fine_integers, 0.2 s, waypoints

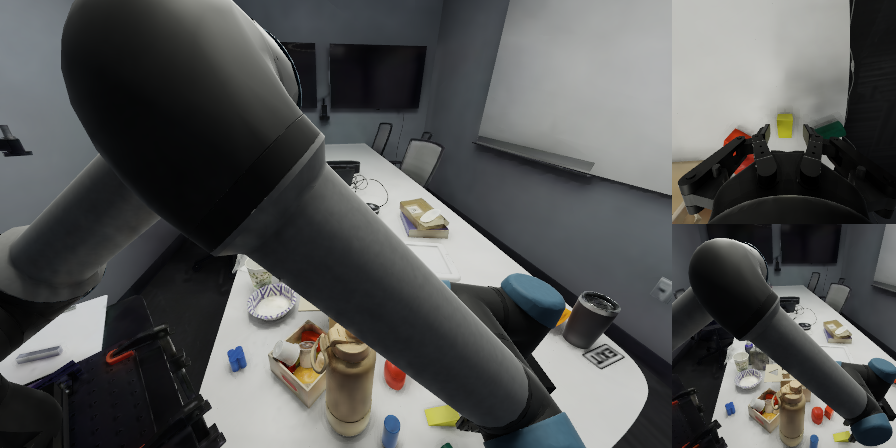R 577 -385 55, -11 12 -99, -73 -69 0, 52. Camera 215 -412 592, 63 63 -45, 71 -71 0
57695,-38470,5480,-28192,12127,2197,5209

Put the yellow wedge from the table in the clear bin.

57591,-37984,3192,-28189,12101,2192,5218
